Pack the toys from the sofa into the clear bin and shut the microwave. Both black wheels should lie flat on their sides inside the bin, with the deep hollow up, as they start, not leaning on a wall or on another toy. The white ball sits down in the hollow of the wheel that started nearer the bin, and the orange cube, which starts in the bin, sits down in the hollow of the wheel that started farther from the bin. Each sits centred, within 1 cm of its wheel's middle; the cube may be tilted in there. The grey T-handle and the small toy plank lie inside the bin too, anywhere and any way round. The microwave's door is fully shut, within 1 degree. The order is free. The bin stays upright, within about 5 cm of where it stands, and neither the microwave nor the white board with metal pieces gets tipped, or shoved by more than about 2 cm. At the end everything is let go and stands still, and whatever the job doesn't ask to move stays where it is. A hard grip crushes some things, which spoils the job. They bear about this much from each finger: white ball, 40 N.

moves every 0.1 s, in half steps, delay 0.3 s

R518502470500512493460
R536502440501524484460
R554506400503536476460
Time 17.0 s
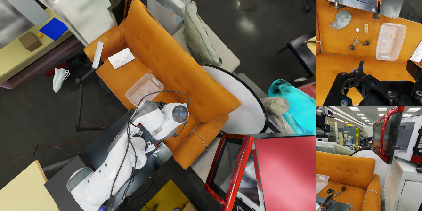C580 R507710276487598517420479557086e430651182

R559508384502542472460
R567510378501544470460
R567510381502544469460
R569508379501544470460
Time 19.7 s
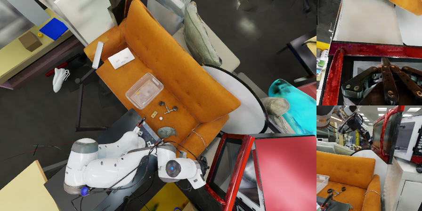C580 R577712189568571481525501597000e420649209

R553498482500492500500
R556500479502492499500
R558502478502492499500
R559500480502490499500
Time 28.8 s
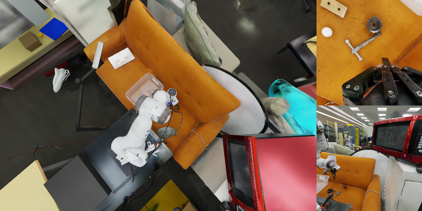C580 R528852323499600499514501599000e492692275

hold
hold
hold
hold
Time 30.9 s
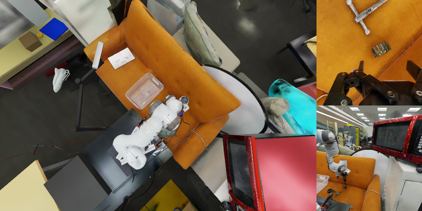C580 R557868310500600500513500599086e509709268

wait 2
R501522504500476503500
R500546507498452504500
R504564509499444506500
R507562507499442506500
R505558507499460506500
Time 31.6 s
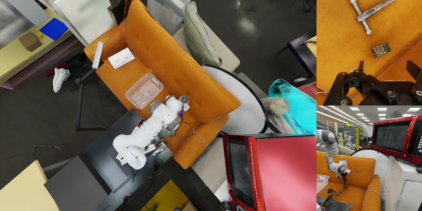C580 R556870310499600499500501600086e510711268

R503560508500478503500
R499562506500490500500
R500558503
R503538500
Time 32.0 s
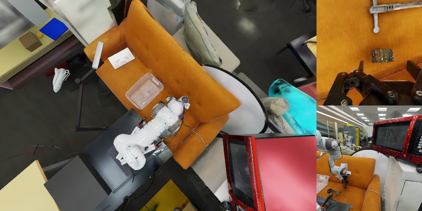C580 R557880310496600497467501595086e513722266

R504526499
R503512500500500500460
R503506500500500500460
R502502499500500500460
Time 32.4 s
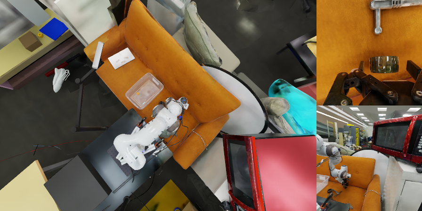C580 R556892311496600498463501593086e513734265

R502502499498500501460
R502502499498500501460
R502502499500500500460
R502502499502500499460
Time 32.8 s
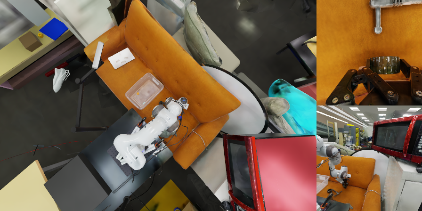C580 R556893311496600498463501593062e513735265

R499502498500500500460
hold
hold
R500482490501506492490
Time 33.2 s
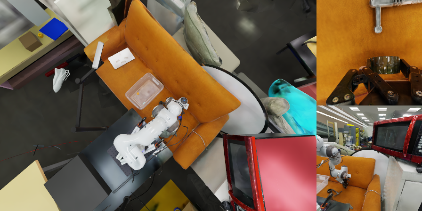C580 R556893311496600497463501593061e513735265

R503464480502512482490
R507456468503520470490
R506464464503524466490
R512482455505524462490
R515492445505524462490
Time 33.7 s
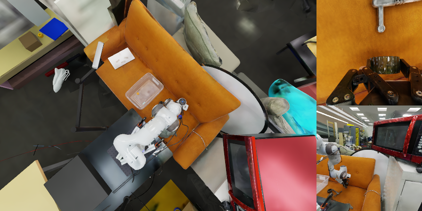C580 R558889308504600499470502595061e511731268

R519498447506526464490
R520502449506526464490
R515516472504522465490
R507526490504522468490
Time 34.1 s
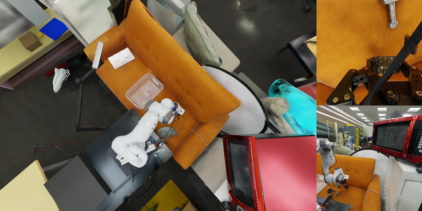C580 R560886298529596500488504599061e499730277

R505528507503512480490
R505520507500502493490
R513504501
R514498502
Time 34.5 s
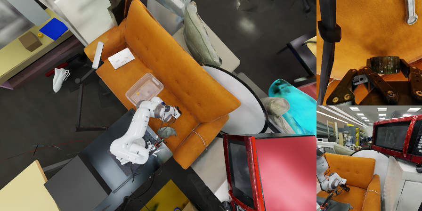C580 R561891292549587497505501600061e484743284

R501498504502500499516
R496498505502500499516
R500498503502502499516
R502496503500502500510
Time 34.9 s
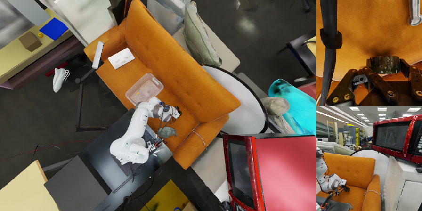C580 R563893292550587496505501600061e481748283

R502496503
hold
hold
hold
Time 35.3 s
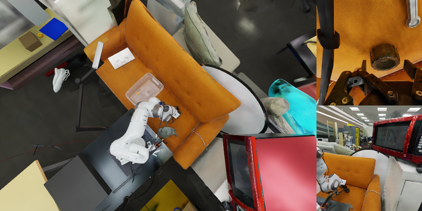C580 R562893293550586496506501600077e481748283

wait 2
R487476502
R474454501
R467448502501502512500
R474462499503504525500
R493480497506506543509
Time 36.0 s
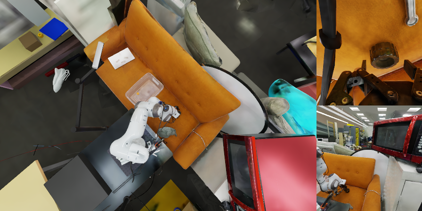C580 R562892293550586496506501600077e480747284

R505488497508508556509
R507500500509508560507
R508510504508508556500
R502516506505504531500
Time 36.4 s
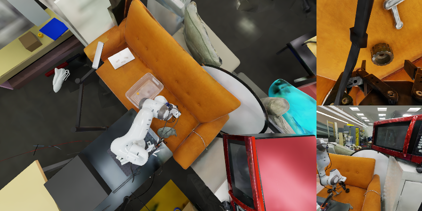C580 R556884292530595495510502599082e494728280

R498510511503500508500
R491506509
R496504505
R509500496
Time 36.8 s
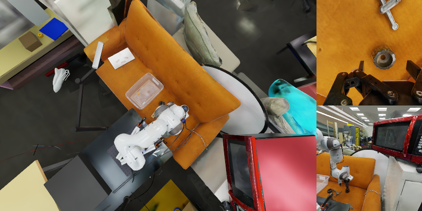C580 R558884292499600499514501599085e517720262

R508500497
hold
R498502504
hold
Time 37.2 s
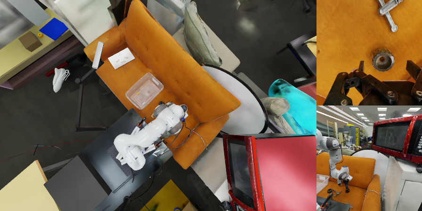C580 R558884292500600499514501599085e516721263

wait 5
R511522502
R522544504
R518556502
R508550501
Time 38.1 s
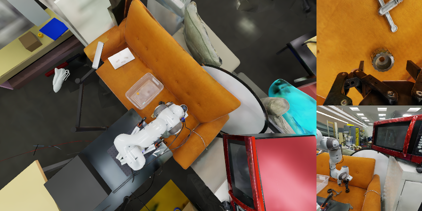C580 R558885293500600499514501599085e516722263

R500530503
R501520504
R500510503498500501460
R500504503500500500460
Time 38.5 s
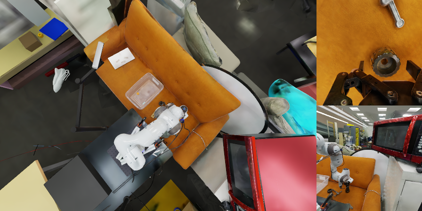C580 R560894292500600499514501599085e516731262

R501500502500500500460
R500498500500500500460
R500500500500500500460
R499500498500500500460
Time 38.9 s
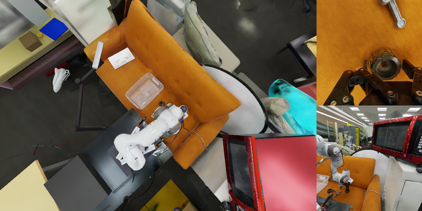C580 R560897293500600499514501599072e516735262

R500500500500500500460
R492470506
R484438512
R471392521
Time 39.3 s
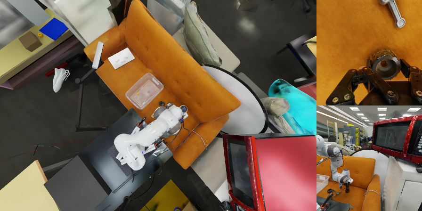C580 R561897293500600499514501599062e515733262

R461372525
R451372531
R444378535
R429394546
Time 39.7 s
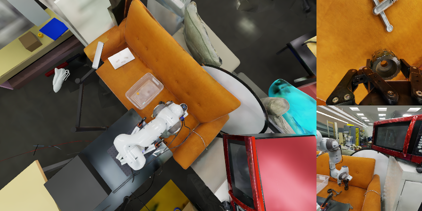C580 R557882297500600499514501599062e513720265

R419404555
R406430565
R401446571
R396470575
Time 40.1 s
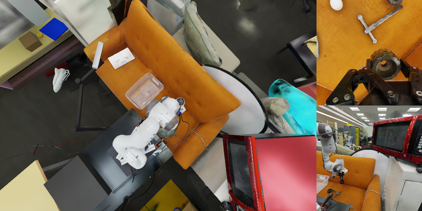C580 R545858306500600500514500599062e503697269

R395482577
R397494579
R396498582
R397502583
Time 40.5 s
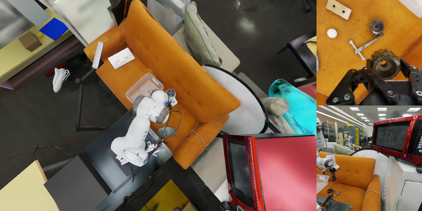C580 R523848322500600499514501599062e487688276

R396504582
R398512581
R399520582
R412552573
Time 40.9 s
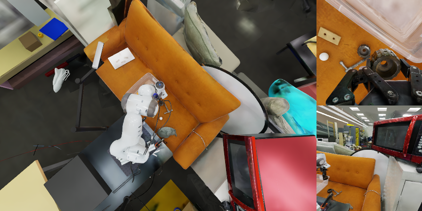C580 R503848337500600499514501599062e473689282

R425578564
R466612534
R496626515
R511616505
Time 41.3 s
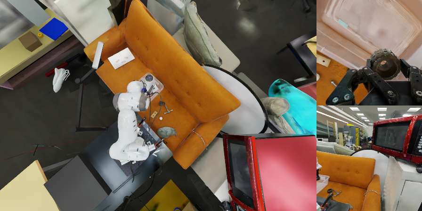C580 R479855354500600499514501599062e458699288

R501598509
R495576511
R497570507
R501550504
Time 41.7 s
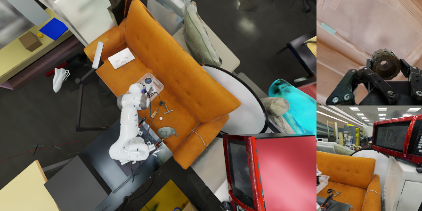C580 R477879356501600499514501599062e457722292

R501528504
R499506506
R500502503
R501502502499500498515
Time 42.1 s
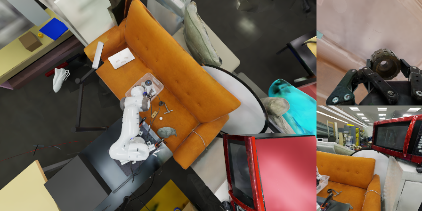C580 R476892357501600499514501599062e458735291

R501502502499500498515
R500500503499500498515
R500500503500500500510
hold
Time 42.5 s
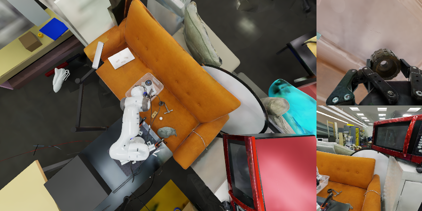C580 R476893357501600499514501599062e458736291

hold
hold
hold
hold
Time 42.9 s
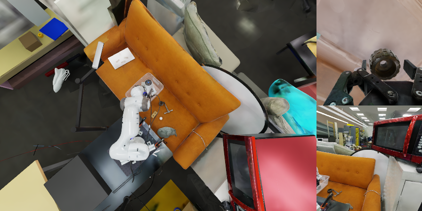C580 R477893357501600498514501599077e457736291

R497476500
R497452500
R493446497500482500500
R488462494498462501500
R484482492500450500500
R485484496501444502500
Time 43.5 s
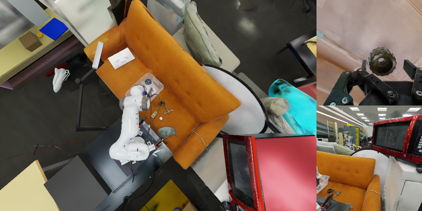C580 R476887358501600499511501599077e457732292

R480478497501442502500
R479478495498442501500
R475482493500442500500
R470484492501442502500
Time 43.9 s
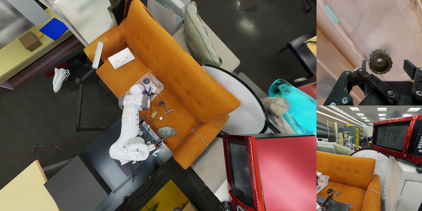C580 R473883357502600499478502598077e458726292

R467486494501442502475
R465486493498442501475
R461488494500442500478
R457488491501442502488
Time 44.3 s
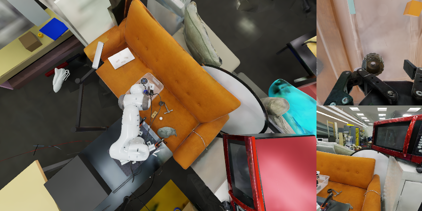C580 R467879356502600499434502575075e459721292

R454490491501442502500
R451490491498442501500
R447490491498442501500
R444492491500442500500
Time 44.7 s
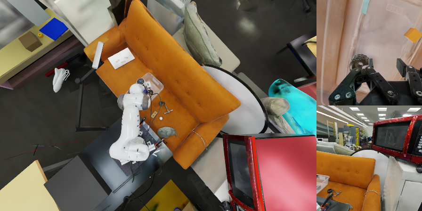C580 R460878355502600500410502544052e459719292

R441494490500444500500
R441496490500444500500
R447496491498442501500
R455498493498442501500
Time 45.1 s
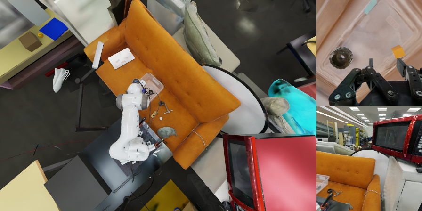C580 R447876352501600500400501496052e457717292

R478498496500468500500
R494498499501494502500
hold
hold
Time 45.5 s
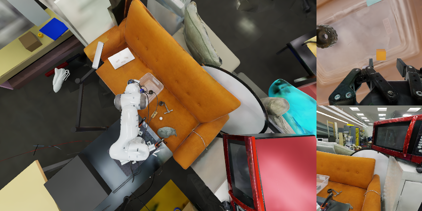C580 R437876351501600501409501457052e454717292

hold
hold
hold
hold
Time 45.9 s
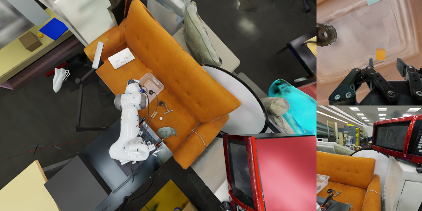C580 R437876351501600501410501457052e455717292

R503526500
R506550501
R504562502
R501550504
R499528506
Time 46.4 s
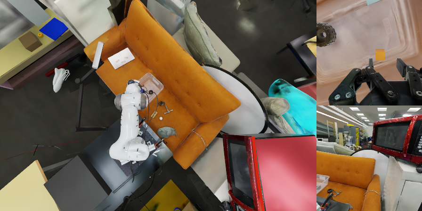C580 R437878350501600501410501456052e455719292

R501520504
R500514503499500498460
R501506502499500498460
R500502503499500498460
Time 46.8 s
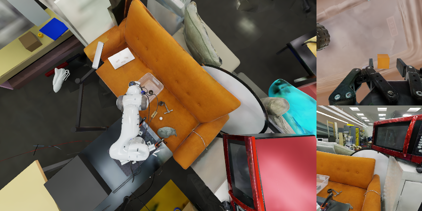C580 R437887351500600501410501456052e455728292

R501500502500500500461
R501500502500500500471
R500502500500500500476
R500502500500500500476
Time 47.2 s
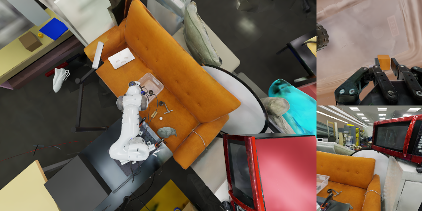C580 R437888351500600501410501456027e454729292

R500502500500500500476
R503474500
R503446500
R536424502500508500490
R567422501500516500490
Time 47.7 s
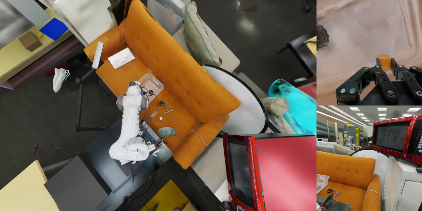C580 R438888351500600501410501456024e455728292

R603450503500516500490
R610468505500514500490
R606486508498510501490
R603492510500508503490
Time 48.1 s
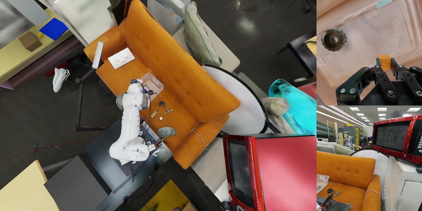C580 R447874353501600501407502463024e459717292

R583494509500508503490
R566500507501506502490
R525502504
hold
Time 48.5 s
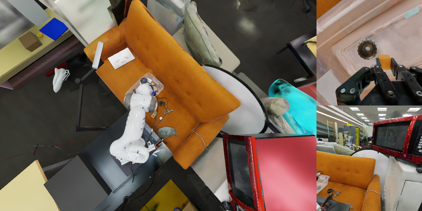C580 R471871354501600501404502471024e471714290

R494500499
hold
hold
hold
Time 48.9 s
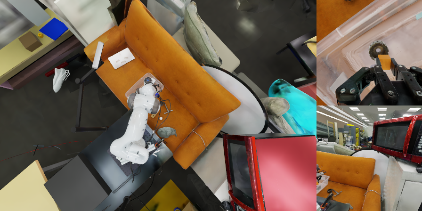C580 R476871355501600502404501472024e476715289

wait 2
R504520502
R510540503
R510548503
R505540504
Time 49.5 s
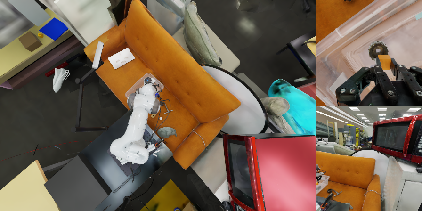C580 R476871355501600502404501473024e476715289

R502522506
R501518504
R501520502
R501520502
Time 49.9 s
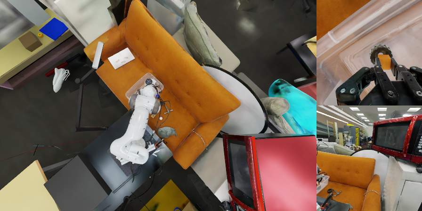C580 R477880355500600501404501473024e477723289

R502514503
R502506503
R501502502499500498518
R501502502499500498518
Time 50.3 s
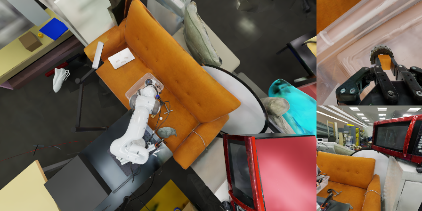C580 R477883355500600501404501473024e476726289

R501502502500500500518
R501502502500500500510
hold
hold
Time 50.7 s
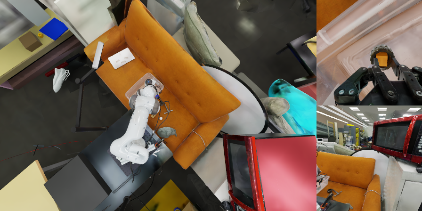C580 R477883355501600501404501473036e476727289

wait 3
R499472498
R499442498
R504398492500490500500
R510380483500480500500
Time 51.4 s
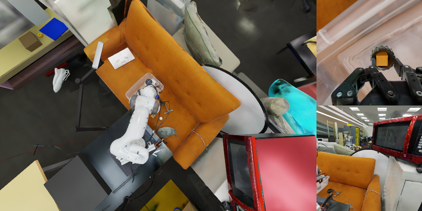C580 R478883355501600501404501473042e476725289

R529386457498470501540
R545400439498464501540
R565436419500464503540
R574460410501466502532
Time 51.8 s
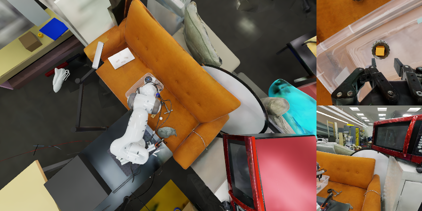C580 R480864354502600502407502462043e478708287

R577498405501466502522
R574516408501466502513
R565552422500464500500
R555580436500462500500
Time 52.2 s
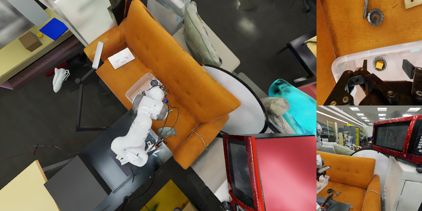C580 R494852338501600501421501439078e489694278

R533608464500466500500
R522616482503470500500
R510596497502476499500
R506576501502484499500
